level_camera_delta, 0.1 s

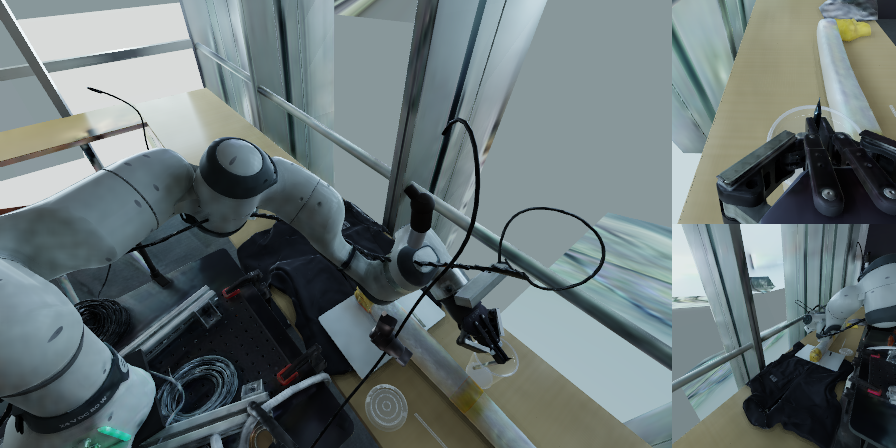R 357 680 293, 55 48 -69, -78 0 -62, 9. Camera 804, 0 69 72, 100 0 0

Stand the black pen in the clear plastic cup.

R500500500500500500491
